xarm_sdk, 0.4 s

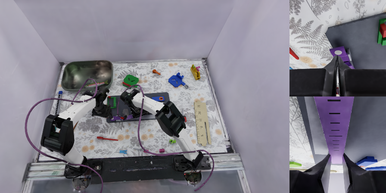R 319 -68 28, 6 -23 -97, 97 23 1, 24. L 283 166 57, 0 0 -100, 97 -25 0, 0. Camera -81 -27 966, 48 -3 -88, -4 -100 1
right.set_servo_cartesian([319.4, -68.0, 27.7, 179.5, 13.9, 103.3])
right.set_gripper_position(213)
left.set_servo_cartesian([282.7, 166.3, 56.6, 179.8, 0.1, 75.6])
left.set_gripper_position(0)

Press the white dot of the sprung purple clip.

right.set_servo_cartesian([320.6, -63.6, 22.2, 179.9, 13.7, 103.2])
right.set_gripper_position(0)
left.set_servo_cartesian([283.2, 164.2, 35.8, 179.7, 0.6, 75.6])
